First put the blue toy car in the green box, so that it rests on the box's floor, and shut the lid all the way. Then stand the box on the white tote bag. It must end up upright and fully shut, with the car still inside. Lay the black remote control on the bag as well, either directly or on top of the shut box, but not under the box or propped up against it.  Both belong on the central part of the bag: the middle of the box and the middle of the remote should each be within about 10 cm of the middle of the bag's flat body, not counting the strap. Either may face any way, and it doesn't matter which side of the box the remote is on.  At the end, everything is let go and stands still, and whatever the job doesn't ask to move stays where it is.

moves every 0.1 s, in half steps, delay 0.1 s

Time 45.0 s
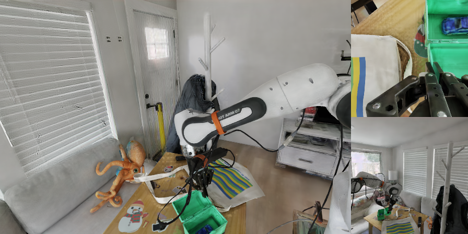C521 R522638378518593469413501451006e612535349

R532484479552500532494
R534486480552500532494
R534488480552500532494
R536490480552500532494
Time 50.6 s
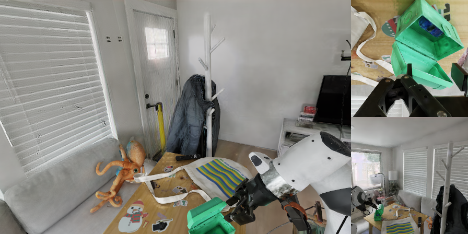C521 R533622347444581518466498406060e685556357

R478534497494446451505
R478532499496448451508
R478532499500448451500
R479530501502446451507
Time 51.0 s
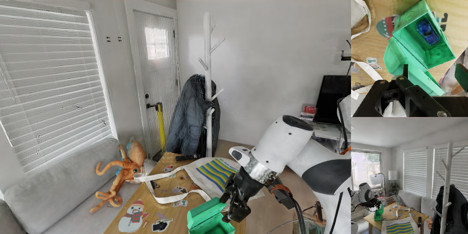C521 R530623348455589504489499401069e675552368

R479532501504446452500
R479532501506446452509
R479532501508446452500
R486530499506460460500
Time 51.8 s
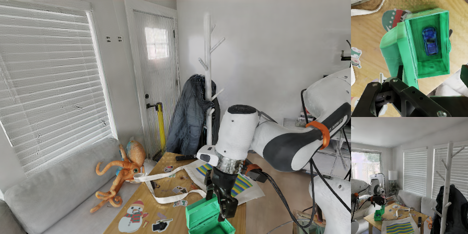C521 R524624350482598496529502404080e653544374

R490522499509460463508
R492520500508466467506
R494520499507476473500
R501518496505484479500
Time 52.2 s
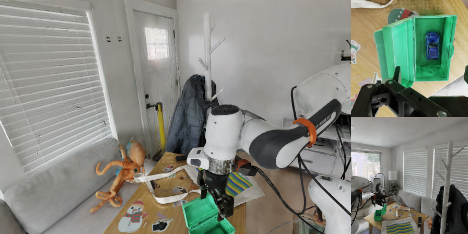C521 R522625350492600498543502410088e645541373

R507518496502490482500
R510516494500492484500
R512516493498494485500
R508514494499494487500
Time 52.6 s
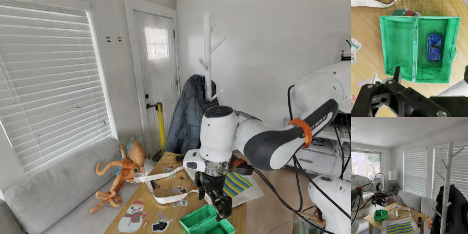C521 R521626350496600500547502412088e641539371

R503510495500496492500
R500504498
hold
hold
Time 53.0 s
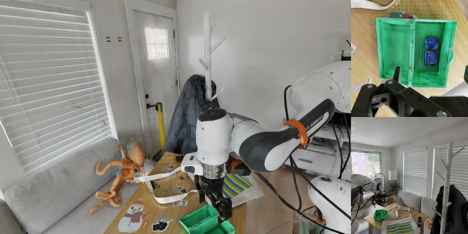C521 R522627350500600500549500413088e639539370

hold
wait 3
R504502507501512496500
R505506514504522491500
R505510522508536484490
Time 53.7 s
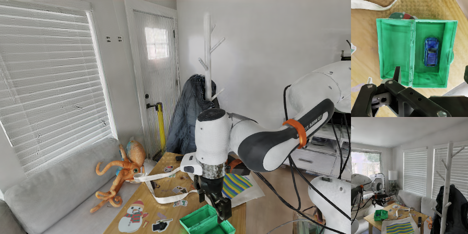C521 R522627350502600500548499412088e638538369

R501512529512544478490
R498516532513548474488
R493516535515550473495
R493518535513552472491
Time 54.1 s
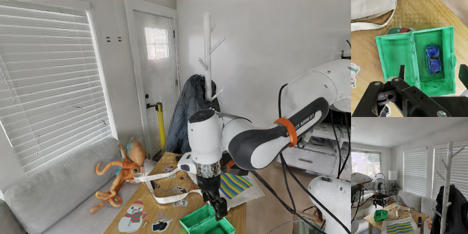C521 R524628353512599500531496405075e633537365

R493516537514552470495
R493516537512552470492
R493514537512552470500
R491514537510552469492
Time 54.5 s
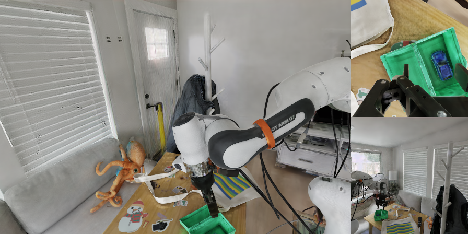C521 R525630357525597497508495400064e624535356

R493514537510550469495
R492514539508550469493
R494516542506550468500
R493516544504552468494
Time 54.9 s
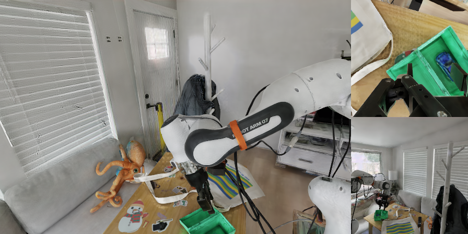C521 R525631360537592489484494401056e612535346

R495518546504552468500
R494518548502550469492
R494518548500550469500
R495518546498550468494
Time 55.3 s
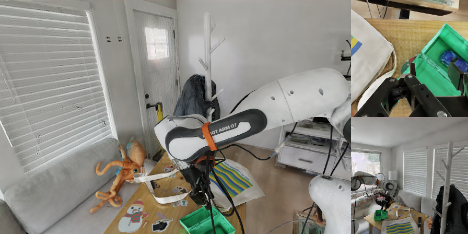C521 R525632364545586476461495408048e599539337

R495518546496550468500
R495520544493550469494
R495520544493552469500e415556526
R496520542491552471494
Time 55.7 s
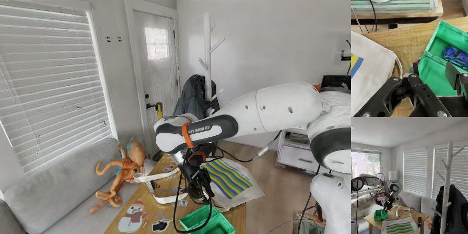C521 R525633369548578460441495419041e587545336

R496518540488550472500
R498516532491538477500
R497514530493534480500
R498514524493532480500
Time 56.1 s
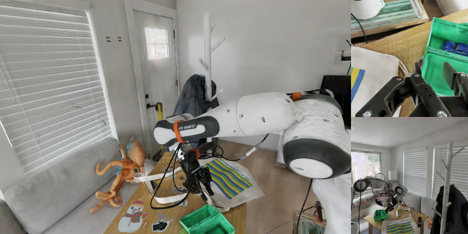C521 R525635373545570444426495433037e579551340

R496512524493534480500
R498514526491536479493
R499514529490538481493
R501514527490532483500
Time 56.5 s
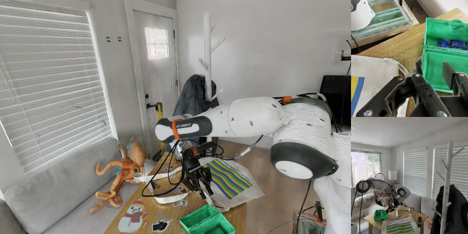C521 R525635375541563434417495444032e575554344

R500512523496524484500
R500510516499516487500
R499508510501510488500
R499508506503508488500
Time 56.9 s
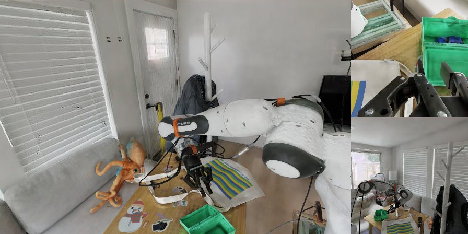C521 R525636377536560428413495452030e574556347

R500508508503508488500
R502510509502508490500
R501508511502506492500
R502506509501504494500
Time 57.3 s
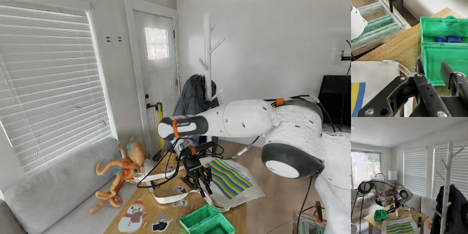C521 R524636377537559428412498453030e573557347

R502502507
hold
hold
hold
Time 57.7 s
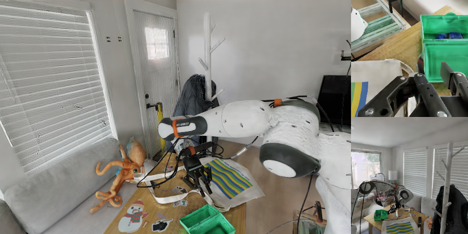C521 R525637378537558428411500455030e573557349

hold
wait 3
R509514490489500495500
R513528483480500489500
R516542477473500485500
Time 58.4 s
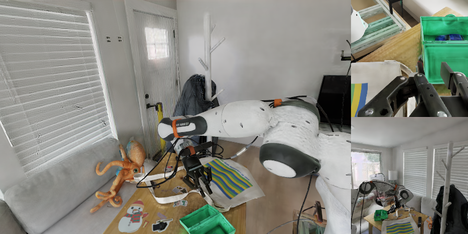C521 R525637377538557427411500454030e572558349

R514550477468500486500
R508548477470502488500
R505542481473502493500
R502536484482500498500
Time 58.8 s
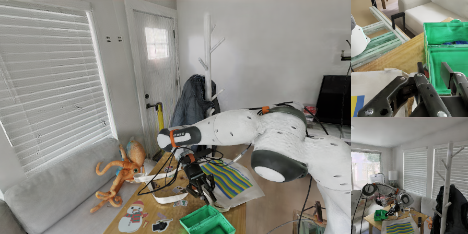C521 R528643373542543420411503455030e568563352

R500528485489500501500
R496516491493500504500
R494506492495502505500
R493502496496502507470
